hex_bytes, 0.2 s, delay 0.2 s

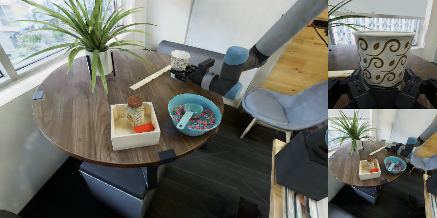R 109 362 704, -73 9 67, 67 0 74, 70. Camera 403, 7 67 74, 99 -11 0

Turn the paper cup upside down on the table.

8968007F2801802809333
